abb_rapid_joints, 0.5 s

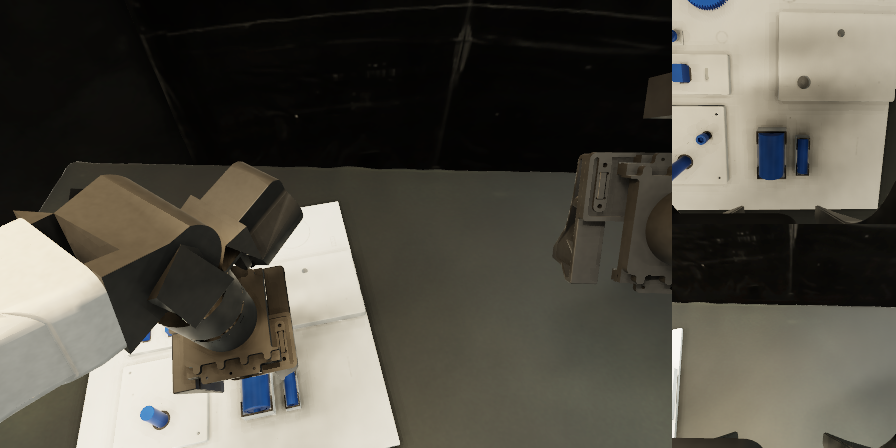R joints 1 72 70 -41 1 1, 336 -250 218, 73 -1 -68, -1 -100 0, 73. L joints -31 93 77 -66 -7 -44, 243 90 115, 18 3 -98, 22 -97 1, 61. Camera 131 -18 539, 59 5 -80, 3 -100 -3
T_ROB_R: MoveAbsJ [0.5,72.1,70.4,-41.1,1.1,0.5], vmax, fine, tool0;
T_ROB_R: g_MoveTo 73.1;
T_ROB_L: MoveAbsJ [-31.3,93.3,77.1,-65.7,-7.1,-44.0], vmax, fine, tool0;
T_ROB_L: g_MoveTo 61.0;

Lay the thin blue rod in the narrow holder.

Stop;
